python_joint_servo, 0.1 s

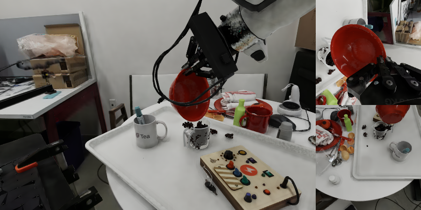R joints -18 30 -3 -108 53 103 -52, 563 -19 276, -1 82 -57, -1 57 82, 4. Camera 155 -369 396, 59 71 -39, 75 -66 -7
arm.servo_j([-0.321, 0.529, -0.058, -1.893, 0.923, 1.800, -0.911])
arm.gripper.move(0.004)

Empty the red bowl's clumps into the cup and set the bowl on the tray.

arm.servo_j([-0.202, 0.309, -0.095, -2.162, 0.816, 2.081, -0.815])
arm.gripper.move(0.000)
